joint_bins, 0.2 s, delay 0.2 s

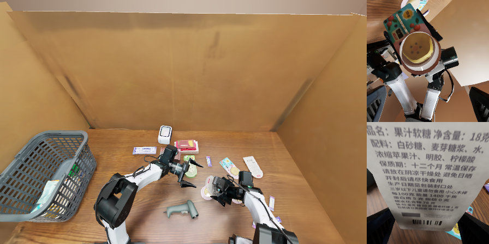R joints -13 75 34 -34 -43 -76, 253 -192 94, 36 61 -71, 90 -42 10, 76. L joints -28 106 65 0 74 -103, 283 -88 200, -28 -94 -19, 75 -33 58, 99. Camera -45 -14 913, 71 0 -71, 1 -100 1

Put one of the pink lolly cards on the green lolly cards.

129 133 124 147 120 139 183 128 128 128 128 128 128 254
